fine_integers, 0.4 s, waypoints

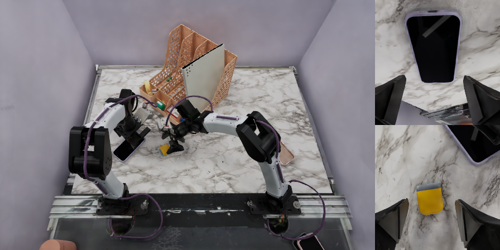R 252 139 59, -30 82 -50, 94 35 1, 68. L 272 307 65, 7 -1 -100, -64 -76 -4, 84. Camera -168 52 958, 50 -1 -87, 0 -100 1
25158,13928,5907,-12359,-17923,-7300,6762,27205,30736,6522,-29356,10739,-1134,8382

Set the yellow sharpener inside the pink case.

25158,13928,5908,-12366,-17910,-7291,6658,27364,31116,8800,-29223,10278,-1486,8454
